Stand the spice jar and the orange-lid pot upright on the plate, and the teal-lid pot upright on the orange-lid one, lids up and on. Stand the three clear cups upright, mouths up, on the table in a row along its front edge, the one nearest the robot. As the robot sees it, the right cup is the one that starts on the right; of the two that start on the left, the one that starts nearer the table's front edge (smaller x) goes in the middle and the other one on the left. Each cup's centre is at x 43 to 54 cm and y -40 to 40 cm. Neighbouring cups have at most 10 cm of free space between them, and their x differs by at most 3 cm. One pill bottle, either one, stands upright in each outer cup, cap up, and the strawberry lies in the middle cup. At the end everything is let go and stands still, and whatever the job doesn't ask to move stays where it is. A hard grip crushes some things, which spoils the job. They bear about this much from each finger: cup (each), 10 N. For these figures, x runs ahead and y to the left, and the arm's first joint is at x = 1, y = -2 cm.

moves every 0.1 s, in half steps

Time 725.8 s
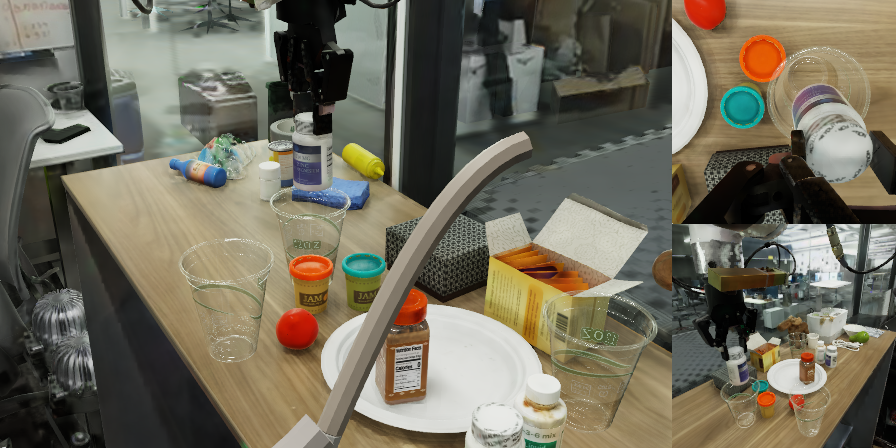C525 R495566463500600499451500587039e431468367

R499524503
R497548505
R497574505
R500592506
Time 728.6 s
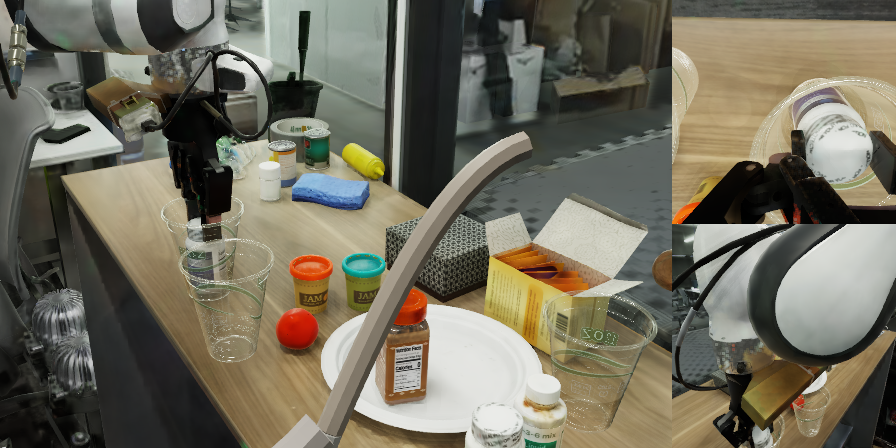C525 R462597457501600497450503587039e424465368

R464498478
R464498478505502503490
R466500477505502503490
R471500480505502503490
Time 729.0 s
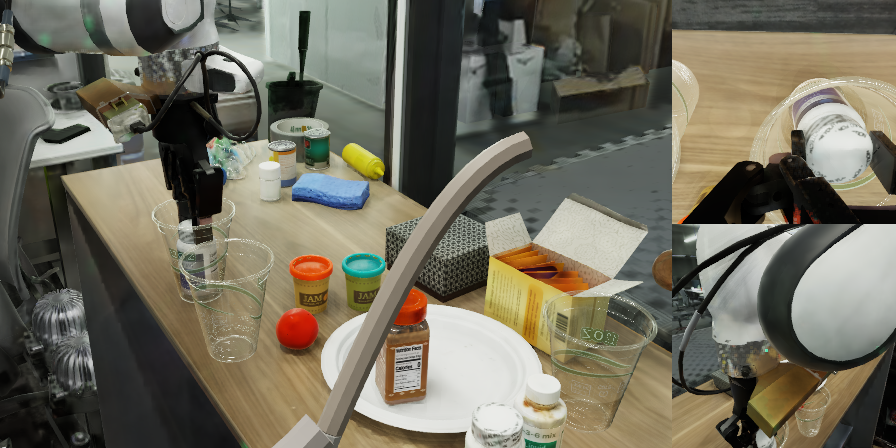C525 R460597456501600497450503586039e423464367

R474500483505502503490
R476500484505504503490
R479500486505504503490
R481500485
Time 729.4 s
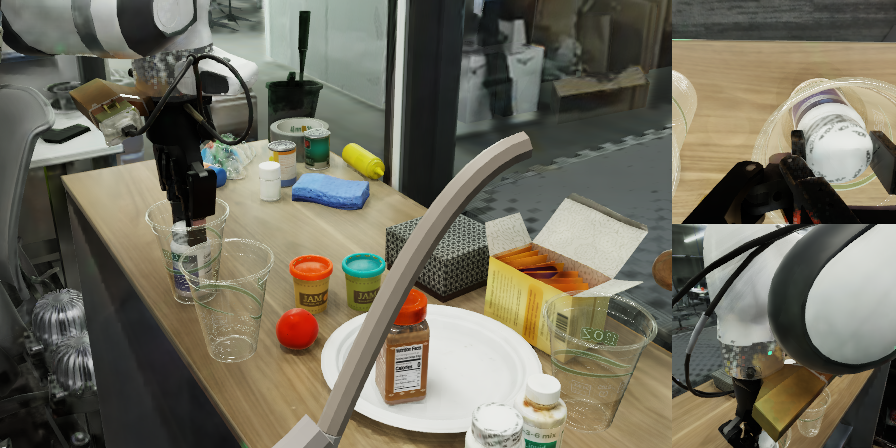C525 R458597455500600499451501587039e422464366

R488498487
R495498491
R501498497
R506498500
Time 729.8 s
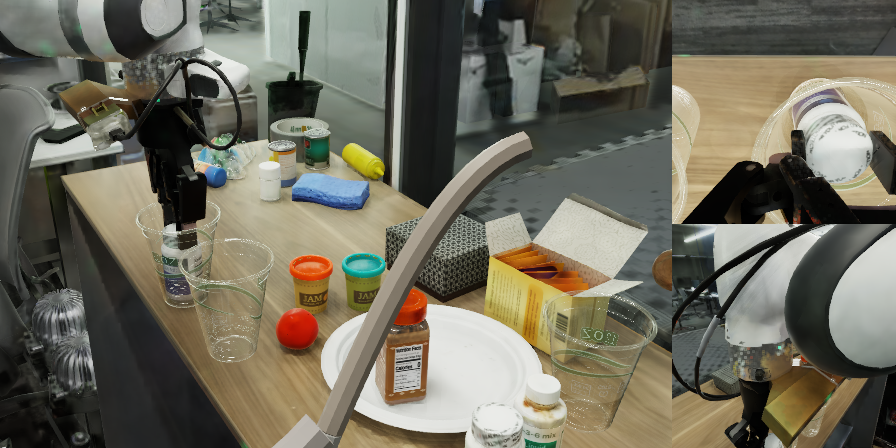C525 R456597454500600500451500587039e420463365

R506498505
R506498505
R504498505
R504498505
R502498506
R502498506
R502498506
R504500505
